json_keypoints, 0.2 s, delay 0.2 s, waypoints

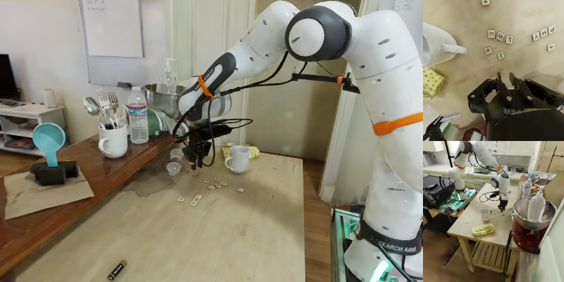R 603 -173 53, 1 2 -100, 35 94 2, 31. Camera 209 639 517, 36 -86 -37, -92 -40 4
{"arm": {"points": [601.9, -175.3, 173.2, 594.5, -197.2, 52.7, 612.1, -149.3, 53.7]}}

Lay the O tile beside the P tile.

{"arm": {"points": [625.9, -190.8, 148.0, 620.9, -215.5, 27.9, 629.6, -165.5, 28.0]}}
